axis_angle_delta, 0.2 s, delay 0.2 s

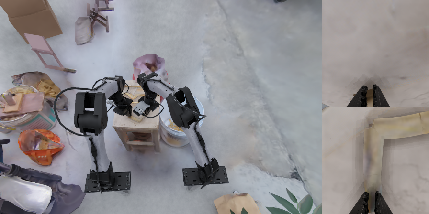R 354 40 16, -19 20 -96, 65 76 2, 9. L 345 142 15, -18 -24 -95, 80 -59 0, 9. Camera -126 -10 874, 51 -3 -86, -6 -100 0

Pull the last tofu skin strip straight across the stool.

right position: 1.7 0.3 4.2; rotation: 0.01 -0.05 -1.00 17.1; gripper: 0.0
left position: 1.8 1.3 4.7; rotation: 0.08 0.07 0.99 6.9; gripper: 0.0
